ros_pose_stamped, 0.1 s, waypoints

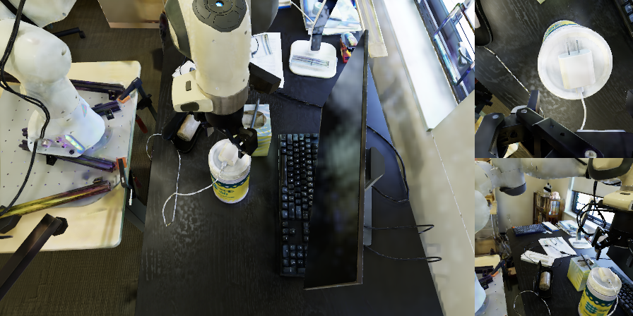R 440 -197 281, -1 -2 -100, 75 -66 1, 88. Camera 442 -538 880, 3 45 -89, 100 -7 0
pose: {position: {x: 0.4402, y: -0.1969, z: 0.2811}, orientation: {x: 0.911, y: 0.413, z: -0.009, w: 0.007}}
gripper: {position: 0.0884}

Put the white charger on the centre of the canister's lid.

pose: {position: {x: 0.4263, y: -0.1921, z: 0.3359}, orientation: {x: 0.911, y: 0.413, z: -0.003, w: -0.002}}
